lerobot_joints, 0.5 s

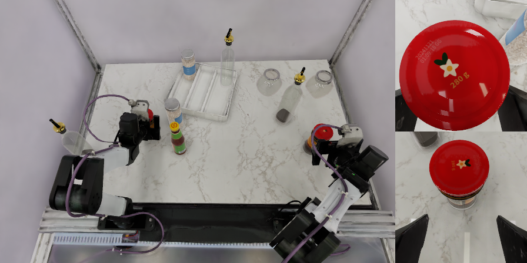R joints -48 44 22 -17 -43 -28, 230 -400 110, 89 4 -46, 4 -100 0, 84. L joints -7 81 26 25 0 1, 358 261 63, 86 -10 -51, -12 -99 0, 84. Camera -174 0 949, 49 6 -87, 2 -100 -5
{"right_j1.pos": -47.8, "right_j2.pos": 44.3, "right_j3.pos": 21.9, "right_j4.pos": -16.5, "right_j5.pos": -42.7, "right_j6.pos": -27.9, "right_grip.pos": 99, "left_j1.pos": -7.5, "left_j2.pos": 80.5, "left_j3.pos": 25.7, "left_j4.pos": 24.6, "left_j5.pos": -0.3, "left_j6.pos": 0.6, "left_grip.pos": 99}

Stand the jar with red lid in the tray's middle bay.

{"right_j1.pos": -47.8, "right_j2.pos": 44.3, "right_j3.pos": 21.9, "right_j4.pos": -16.5, "right_j5.pos": -42.7, "right_j6.pos": -27.9, "right_grip.pos": 100, "left_j1.pos": -7.2, "left_j2.pos": 80.6, "left_j3.pos": 27.8, "left_j4.pos": 25.1, "left_j5.pos": -0.1, "left_j6.pos": 0.6, "left_grip.pos": 100}
